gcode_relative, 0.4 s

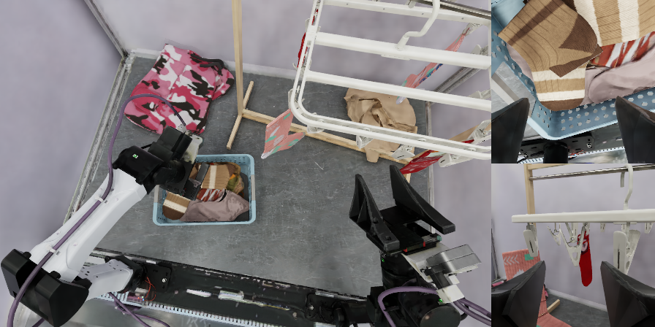R 283 -203 432, 76 36 54, 42 -91 1, 57. L 265 202 127, 19 -8 -98, -22 -97 4, 85. Camera 149 0 858, 28 5 -96, 17 -99 0

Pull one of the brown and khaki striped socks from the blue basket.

T1 G91 G1 X-0.4 Y-0.4 Z0.2 A0.0 B0.0 C0.0 S57.5
T2 G91 G1 X1.3 Y-0.4 Z0.4 A-0.3 B-0.1 C0.1 S86.2
